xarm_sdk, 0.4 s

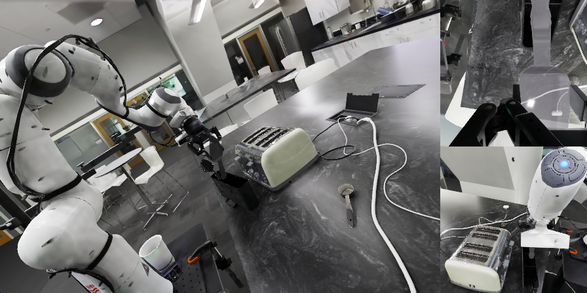R 398 242 254, 11 -56 -82, 97 23 -3, 57. Camera 326 -534 512, 12 95 -30, 84 -26 -48
arm.set_servo_cartesian([398.1, 241.7, 253.9, -178.2, 34.4, 104.2])
arm.set_gripper_position(551)

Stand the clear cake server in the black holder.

arm.set_servo_cartesian([401.8, 257.5, 184.4, -179.4, 33.8, 103.3])
arm.set_gripper_position(163)
